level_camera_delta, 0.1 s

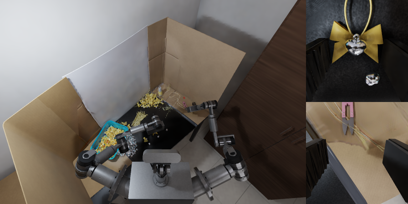R 332 1249 739, -9 90 42, 98 0 21, 60. L 1 1342 550, 0 100 0, 94 0 35, 54. Camera 1342, -1 83 55, 100 1 0

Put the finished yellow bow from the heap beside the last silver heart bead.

R500500500500500500501 L498488500500500500499
